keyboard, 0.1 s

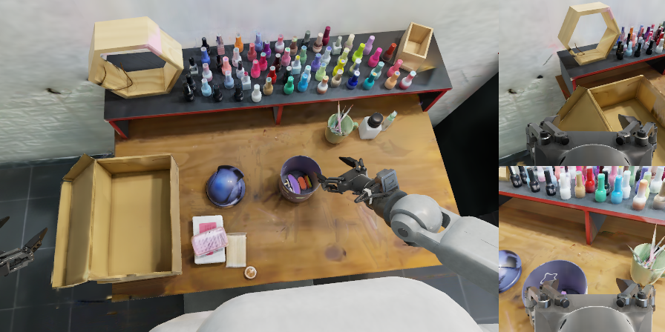R 221 899 323, -42 67 61, 85 6 52, 89. L -470 714 124, 22 59 78, 96 0 -27, 89. Camera 1070, 0 94 34, 100 0 0

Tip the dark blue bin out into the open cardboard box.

R> a2 f4 w2 x20
